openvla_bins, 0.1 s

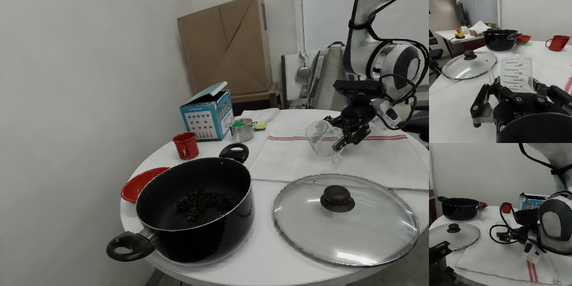R 309 4 639, -77 63 -10, -35 -29 89, 78. Camera 362, -22 -89 -39

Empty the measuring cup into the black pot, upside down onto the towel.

131 130 130 130 130 124 109
